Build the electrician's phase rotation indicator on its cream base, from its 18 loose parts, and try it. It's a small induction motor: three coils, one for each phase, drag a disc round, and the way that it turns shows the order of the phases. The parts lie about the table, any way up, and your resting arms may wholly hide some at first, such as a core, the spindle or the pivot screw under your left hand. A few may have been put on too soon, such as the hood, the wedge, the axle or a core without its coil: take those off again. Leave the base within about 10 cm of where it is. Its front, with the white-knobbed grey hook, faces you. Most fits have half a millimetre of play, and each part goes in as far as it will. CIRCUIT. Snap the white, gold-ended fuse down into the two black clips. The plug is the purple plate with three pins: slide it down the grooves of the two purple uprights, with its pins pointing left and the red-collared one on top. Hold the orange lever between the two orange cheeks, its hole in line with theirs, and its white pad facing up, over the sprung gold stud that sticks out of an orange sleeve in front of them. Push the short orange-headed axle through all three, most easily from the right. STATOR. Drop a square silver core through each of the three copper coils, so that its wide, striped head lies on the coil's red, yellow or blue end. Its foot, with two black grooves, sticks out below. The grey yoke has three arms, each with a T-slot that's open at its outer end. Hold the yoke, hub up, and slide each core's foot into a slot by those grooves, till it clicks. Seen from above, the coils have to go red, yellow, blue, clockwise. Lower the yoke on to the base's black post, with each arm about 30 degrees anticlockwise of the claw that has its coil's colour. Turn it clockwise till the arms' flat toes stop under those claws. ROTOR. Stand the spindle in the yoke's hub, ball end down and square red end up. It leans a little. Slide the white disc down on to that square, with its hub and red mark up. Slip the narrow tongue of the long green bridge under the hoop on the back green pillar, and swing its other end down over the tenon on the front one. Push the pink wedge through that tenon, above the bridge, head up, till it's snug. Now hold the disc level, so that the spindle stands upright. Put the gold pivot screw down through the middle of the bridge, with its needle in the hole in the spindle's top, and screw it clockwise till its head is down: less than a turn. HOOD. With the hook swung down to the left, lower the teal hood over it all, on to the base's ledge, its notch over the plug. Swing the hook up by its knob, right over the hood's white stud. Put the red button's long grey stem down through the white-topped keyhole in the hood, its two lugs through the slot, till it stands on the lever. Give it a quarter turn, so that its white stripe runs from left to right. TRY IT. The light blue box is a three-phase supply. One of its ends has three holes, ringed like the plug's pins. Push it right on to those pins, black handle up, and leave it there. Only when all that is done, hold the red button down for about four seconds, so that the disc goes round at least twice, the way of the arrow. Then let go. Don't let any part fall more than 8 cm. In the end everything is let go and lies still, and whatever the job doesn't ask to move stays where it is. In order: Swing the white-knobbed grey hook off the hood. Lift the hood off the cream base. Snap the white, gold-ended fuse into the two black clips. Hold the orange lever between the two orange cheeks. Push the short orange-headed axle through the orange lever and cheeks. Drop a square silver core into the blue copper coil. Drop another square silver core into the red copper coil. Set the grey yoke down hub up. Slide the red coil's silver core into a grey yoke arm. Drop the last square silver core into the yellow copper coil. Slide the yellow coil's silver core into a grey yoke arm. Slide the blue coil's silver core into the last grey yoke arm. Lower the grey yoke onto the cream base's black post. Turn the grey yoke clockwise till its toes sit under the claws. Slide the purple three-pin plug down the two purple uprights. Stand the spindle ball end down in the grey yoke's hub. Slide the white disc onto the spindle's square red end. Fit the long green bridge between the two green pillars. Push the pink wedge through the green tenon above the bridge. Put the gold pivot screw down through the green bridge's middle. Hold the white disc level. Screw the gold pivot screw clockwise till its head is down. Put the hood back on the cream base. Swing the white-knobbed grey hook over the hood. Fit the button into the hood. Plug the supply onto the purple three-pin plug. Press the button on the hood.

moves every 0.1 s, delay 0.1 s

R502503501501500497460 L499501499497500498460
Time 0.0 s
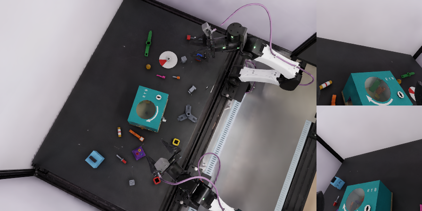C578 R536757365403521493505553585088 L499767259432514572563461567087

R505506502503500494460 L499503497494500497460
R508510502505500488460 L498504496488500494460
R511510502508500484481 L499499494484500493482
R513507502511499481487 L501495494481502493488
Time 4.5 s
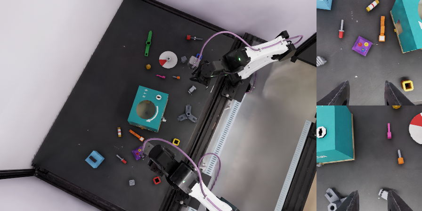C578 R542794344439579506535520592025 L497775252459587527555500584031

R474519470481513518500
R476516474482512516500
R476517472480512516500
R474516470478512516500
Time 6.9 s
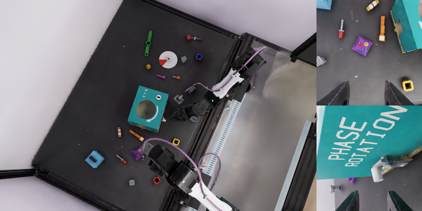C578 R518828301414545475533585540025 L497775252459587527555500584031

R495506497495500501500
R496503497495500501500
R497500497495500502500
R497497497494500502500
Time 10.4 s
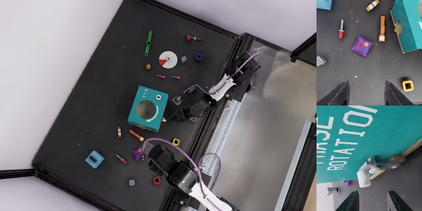C578 R516832300414545474534587537025 L497775252459587527555500584031

R486497493499498502500
R487497493
R489496493500498502500
R491495493500498503500
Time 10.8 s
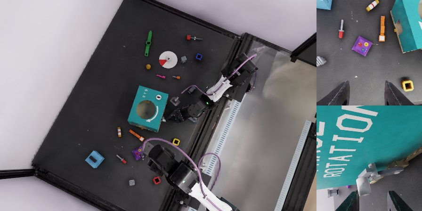C578 R514834300415545474535587536025 L497775252459587527555500584031

R493494494500498503500
R493494495500499503500
R494494495
R494494495
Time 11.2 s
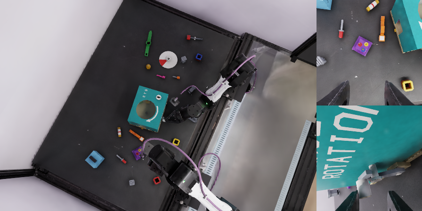C578 R514834299414544473534587535025 L497775252459587527555500584031

R494494496
R495493496
R496493497
R497494498
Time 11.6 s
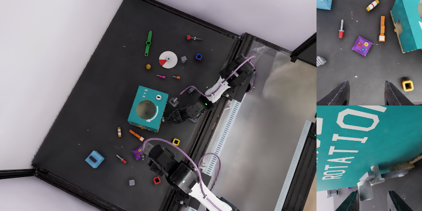C578 R512834298414544473533587537025 L497775252459587527555500584031

R499496499
R499497499
R500497499
R500497499
R500497499
R500497500
R500497500
R500497500
R500497499
R500498500
R500497500
R500498500
hold
R500499500500500500484
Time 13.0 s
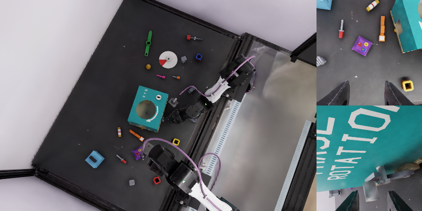C578 R512833298414543473532587536025 L497775252459587527555500584031

R500499500500500500484
R500499500500500500490
hold
hold
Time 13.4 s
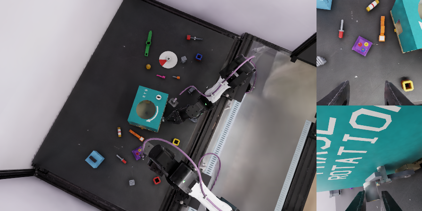C578 R512833298414543473532587536013 L497775252459587527555500584031

hold
R500499500500500500504
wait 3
R500499498502500499500
R501500497504499498500
R500500496506499498500
R499500497508500498500
R499500497509500498500
R499501497509501498500
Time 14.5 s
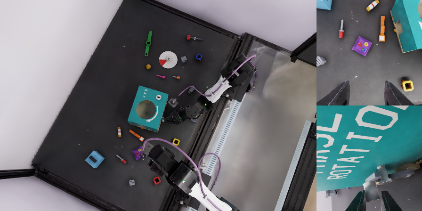C578 R512833298415547474534585541013 L497775252459587527555500584031

R499500497510501498500
R499501497510501498500
R499501497510501498500
R499501497510501498500
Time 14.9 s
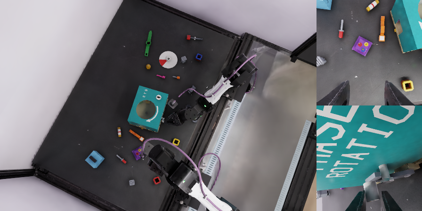C578 R512833297416550478536581547013 L497775252459587527555500584031

R499501497510501498500
R499501496510501498500
R499501497510501499500
R498501497510501499500
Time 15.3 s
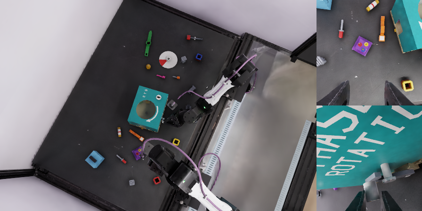C578 R512834297418554481538576553013 L497775252459587527555500584031

R498501496510501499500
R498501496511501499500
R498501496511501500500
R497502495511502500500
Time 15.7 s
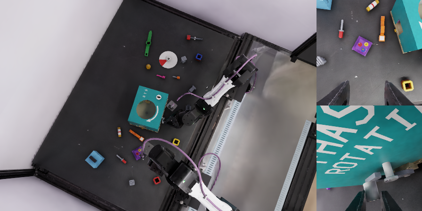C578 R512834296420559485540570559013 L497775252459587527555500584031

R497502495511502500500
R497502495511502500500
R497502495510502501500
R497502495510501501500
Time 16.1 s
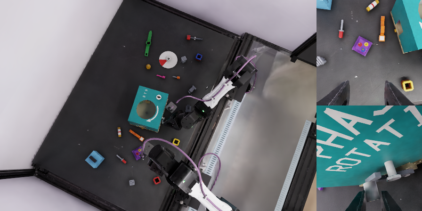C578 R512835296422561490542564564013 L497775252459587527555500584031

R497502495511501501500
R497502495511501500500
R497502495512501500500
R497502495512501500500
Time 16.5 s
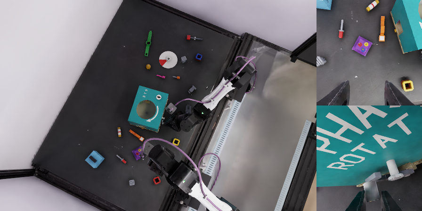C578 R512835295423564495543558569013 L497775252459587527555500584031

R497503495511501500500
R497503495511501500500
R497503495511501501500
R497503495511501501500
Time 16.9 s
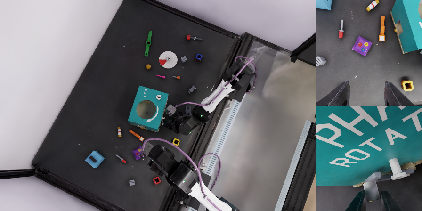C578 R511836295425566500545552573013 L497775252459587527555500584031

R497503495511501500500
R497503495512501500500
R497503495512501500500
R497503496511501501500
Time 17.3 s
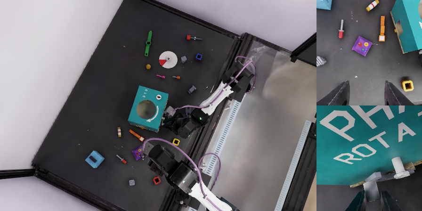C578 R511836294426567505546545577013 L497775252459587527555500584031

R497504496511500501500
R497504496511500501500
R497504496512500500500
R497504496513500500500
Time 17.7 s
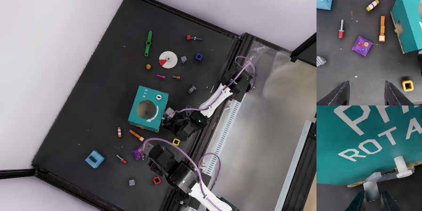C578 R511837294427568510547538580013 L497775252459587527555500584031

R497504496513500500500
R497505496512500500500
R497504496512500500500
R497505496512500500500
